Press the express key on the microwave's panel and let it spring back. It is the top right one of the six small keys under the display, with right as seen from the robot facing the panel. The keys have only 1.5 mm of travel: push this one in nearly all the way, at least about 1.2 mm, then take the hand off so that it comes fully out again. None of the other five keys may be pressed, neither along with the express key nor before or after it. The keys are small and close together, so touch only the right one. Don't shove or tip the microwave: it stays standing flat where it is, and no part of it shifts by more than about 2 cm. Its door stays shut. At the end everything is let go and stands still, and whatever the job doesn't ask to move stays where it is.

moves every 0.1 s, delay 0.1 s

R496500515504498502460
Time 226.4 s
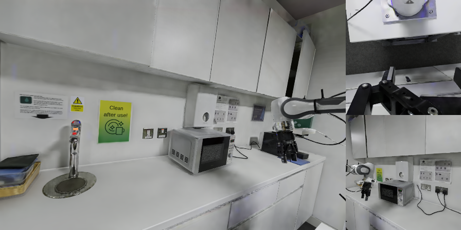C505 R662561423517596477409506460088e709489336

R492500530509497504460
R492500529508497504460
R492499536510496504460
R492498543511494504460
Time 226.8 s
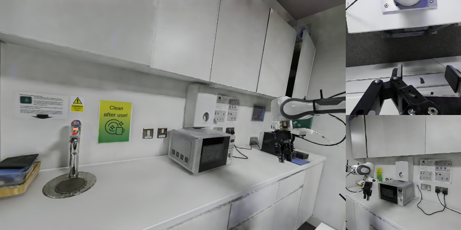C505 R659561429514598483409506459062e709489337

R491498550513493505460
R490497553514493505460
R489497555514493505460
R489496555515493505469
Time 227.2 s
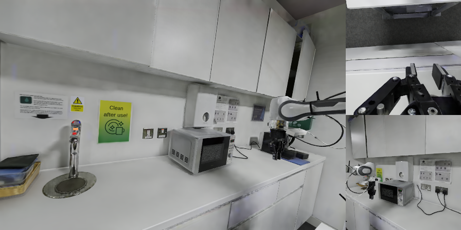C505 R656562441509600497410506456026e708488339

R493496541510495503478
R493496541510495503487
R492495545512494504500
R490495552514494505500
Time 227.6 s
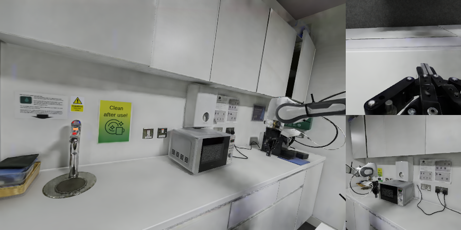C505 R652562453504600509412507453000e706486342

R494496540510495503500
R494497540510495503500
R493496544512494503500
R491495551514493504500
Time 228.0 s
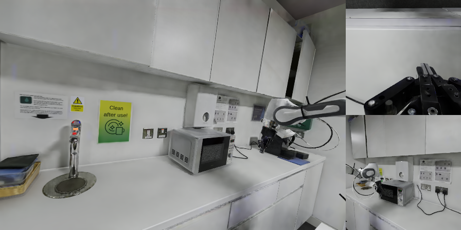C505 R649562464498598520413508451000e705485345

R495497540510495503500
R494498541510495503500
R493497545512494503500
R490496551514494504500
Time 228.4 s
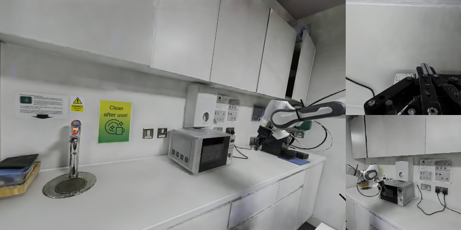C505 R646562476492595530415510448000e703484350

R494497540511495502500
R493498541511495502500
R491496543512494503500
R491495545512494503500
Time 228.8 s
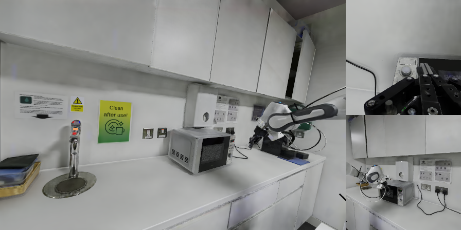C505 R643562487487590541416512447000e701483355

R492496541510495502500
R491496536509495502500
R491495531508495502500
R491495527507496502500
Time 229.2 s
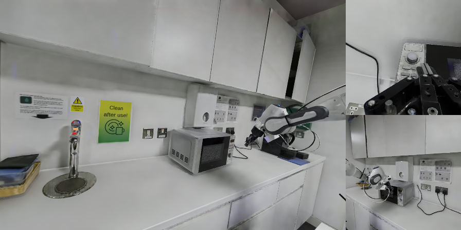C505 R641562497483586549418515445000e699482361

R493494523506496502500
R493494520505497502500
R494494519504497502500
R494494518504497502500
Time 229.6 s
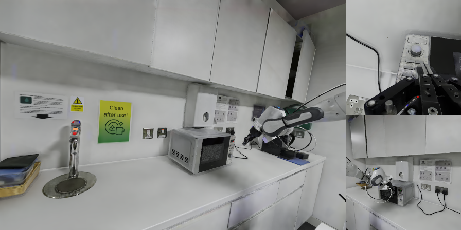C505 R640562502481583553419517444000e697482364

R494495517504497502500
R494495516504497502500
R495495513503498502500
R496495511502498501500
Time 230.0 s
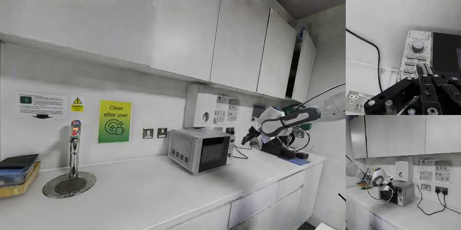C505 R639562504479581554419517444000e697482366

R496494509
R496494508
R497494507
R497495507
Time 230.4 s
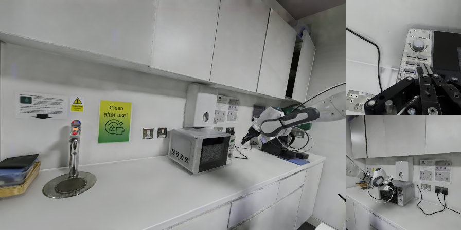C505 R639562505479581555419517444000e696482367

R498496506
R498498505
R499499503
hold
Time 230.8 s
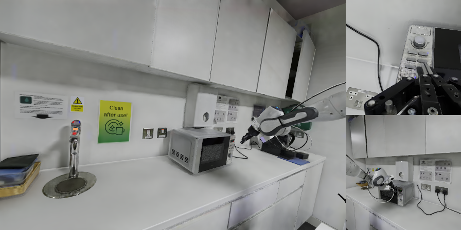C505 R639560507478580555420518443000e696482368

hold
hold
hold
R500508506
R499516513
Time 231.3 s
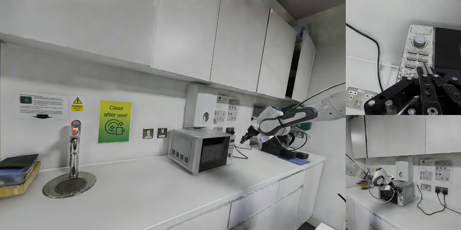C505 R638560507478580555420518443000e695482369

R497525523
R496530528
R495527528
R493522527
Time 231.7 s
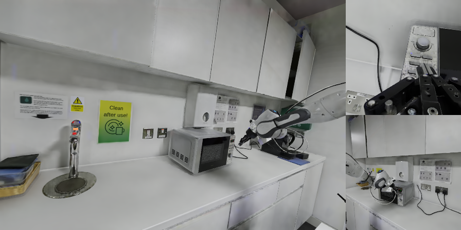C505 R638567512478580555420517443000e693482375

R492515524
R492510521501501500500
R494507516
R494505513
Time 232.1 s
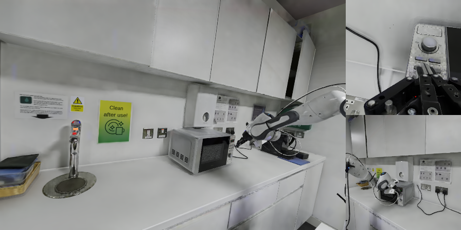C505 R636572519478580556420518443000e688483382

R495503511
R495501511
R496500508
R496500507
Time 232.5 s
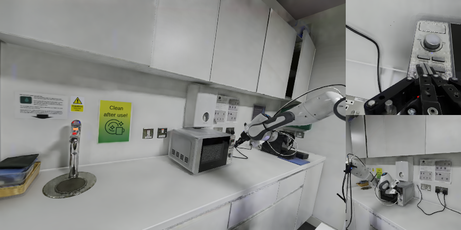C505 R635573522478580556420518443000e686484385

R496500505
R496500505
R497500504
R497501504
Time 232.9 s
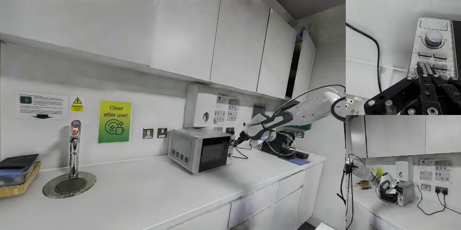C505 R634573523478580556420518443000e685485387

R497501503
R498501502
R498500502
R498500502
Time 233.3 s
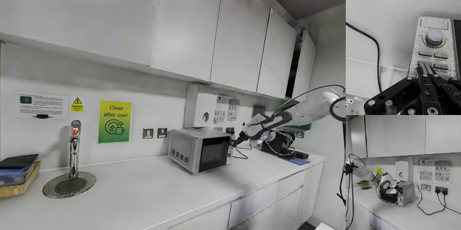C505 R634573524478580556419518443000e684485387

R498500502
R498500501
R498500501
R498500501
R498500501
R498500501
R498500501
R498500502
R498500502
R498500502
R503500495
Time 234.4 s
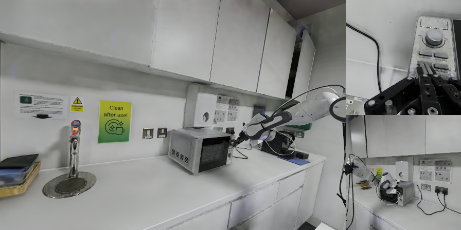C505 R634573524478580556419518443000e685485387

R508500489
R516496477
R522493468501500499500
R525492465
R527489462501500498540
R526489463501501499540
R524491464500501499540
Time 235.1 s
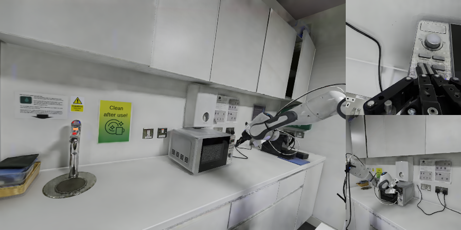C505 R637571520478580557420519443006e688483383

R522493466499501499540
R519496469499501499540
R517498473499501499540
R517497473499502499540
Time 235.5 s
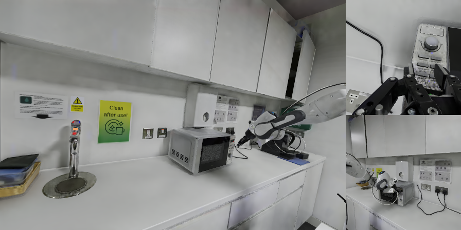C505 R640567516478579557421520443040e691482377

R519495471499502499540
R517496474499502499534
R515498476499501499526
R513501478499501499517
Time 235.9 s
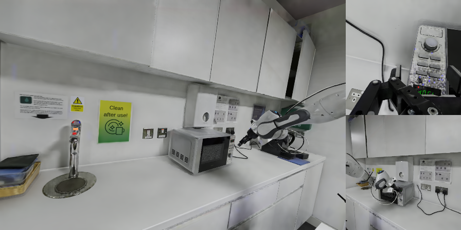C505 R642565513478579558420520443074e693482374

R511504480499501498509
R511505482
R511505482
R509503484
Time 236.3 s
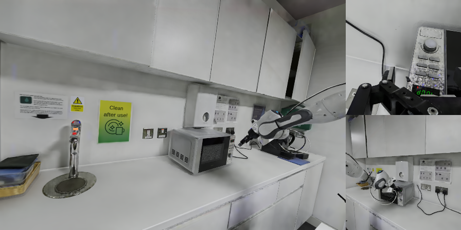C505 R643565512479579557420520443087e694482372

R506501487
R503500492
R501500497
hold
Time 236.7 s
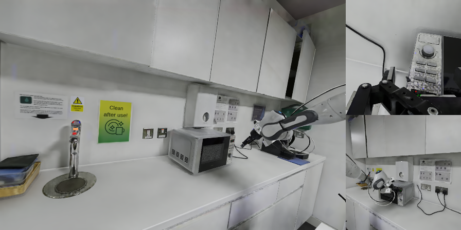C505 R645566508480580557420520443087e696482369

R499502503
R499502504
R499501504
R499501504
R499501504
R499501504
R499500504
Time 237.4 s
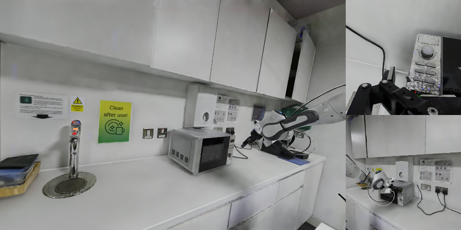C505 R645566507480580557420520443087e696482368

R499499504
R499498504
R499498503
R499498502
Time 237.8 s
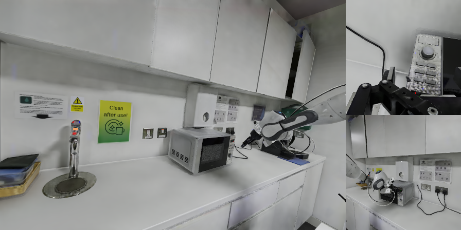C505 R645566508480580557420520443087e696482369

hold
hold
hold
hold
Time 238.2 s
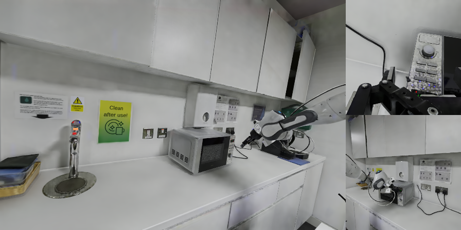C505 R645566508480580557420521443087e696482369

hold
hold
hold
hold
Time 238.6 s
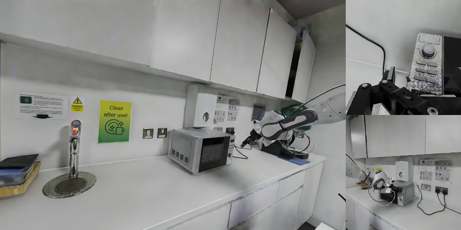C505 R645566508480580557420521443087e696482369

hold
hold
hold
hold
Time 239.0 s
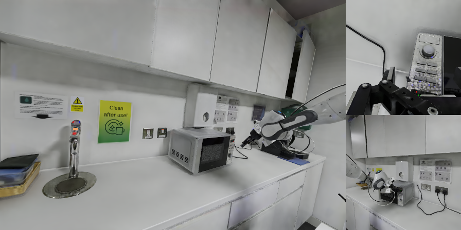C505 R645566508480580557420521443087e696482369

hold
hold
hold
hold
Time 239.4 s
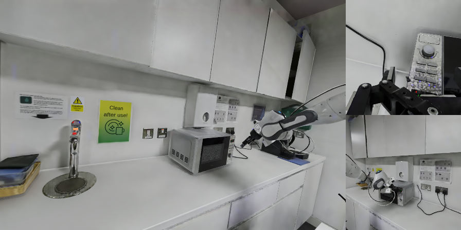C505 R645566508480580557420521443087e696482369

done
